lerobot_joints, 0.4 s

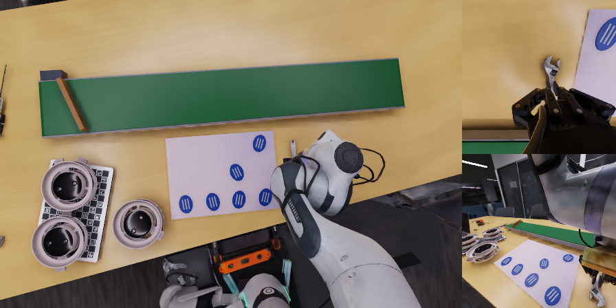R joints 5 9 -21 -141 7 150 -23, 462 -137 18, 0 0 -100, -1 100 0, 14. Camera 459 171 893, 5 -10 -99, -8 -99 9
{"j1.pos": 5.2, "j2.pos": 9.1, "j3.pos": -21.0, "j4.pos": -141.2, "j5.pos": 6.7, "j6.pos": 150.4, "j7.pos": -22.7, "grip.pos": 16}

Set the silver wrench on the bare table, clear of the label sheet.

{"j1.pos": 5.2, "j2.pos": 9.2, "j3.pos": -21.2, "j4.pos": -141.1, "j5.pos": 6.7, "j6.pos": 150.3, "j7.pos": -22.9, "grip.pos": 45}
